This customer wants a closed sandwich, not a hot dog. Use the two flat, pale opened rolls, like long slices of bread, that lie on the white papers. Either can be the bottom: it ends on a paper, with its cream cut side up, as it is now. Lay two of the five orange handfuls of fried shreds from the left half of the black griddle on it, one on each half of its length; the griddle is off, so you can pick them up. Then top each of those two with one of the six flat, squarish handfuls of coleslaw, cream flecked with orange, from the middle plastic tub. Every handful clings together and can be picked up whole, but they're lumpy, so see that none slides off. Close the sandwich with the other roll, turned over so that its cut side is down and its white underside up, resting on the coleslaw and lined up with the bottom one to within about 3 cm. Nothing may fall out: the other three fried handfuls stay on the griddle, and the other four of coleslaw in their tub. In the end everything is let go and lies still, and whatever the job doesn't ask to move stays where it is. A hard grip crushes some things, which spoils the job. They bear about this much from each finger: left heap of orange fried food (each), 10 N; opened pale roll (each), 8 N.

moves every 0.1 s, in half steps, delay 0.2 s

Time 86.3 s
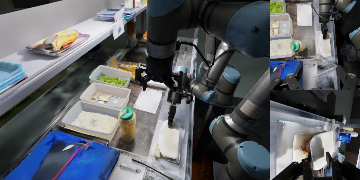C537 R543663391478561424485421440041 L517587362508597522594500466087

R505506528
R506504530
R509484541
R512464553
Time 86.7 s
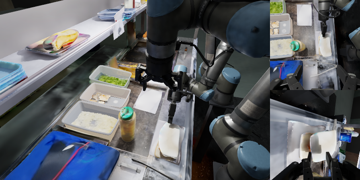C537 R544664396478561424485421440041 L517587362508597522594500466087

R517444572
R519438580
R516446570500500500540
R511460551500500500540
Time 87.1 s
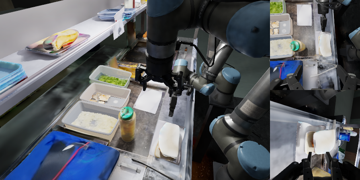C537 R547656408478561424485421440041 L517587362508597522594500466087

R505482526500500500540
R501492510500502500535
R500500500500500500522
R500500500500500500510
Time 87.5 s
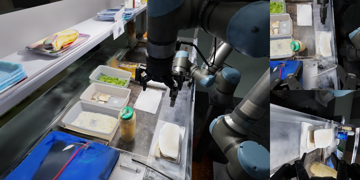C537 R548651414478561424485421440078 L517587362508597522594500466087

hold
hold
hold
hold
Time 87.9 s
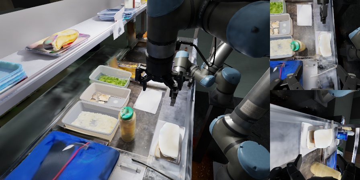C537 R548651414478561424485421440088 L517587362508597522594500466087

hold
hold
hold
hold
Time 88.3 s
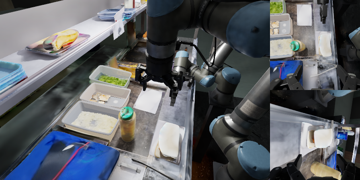C537 R548651414478561424485421440088 L517587362508597522594500466087

hold
hold
hold
hold
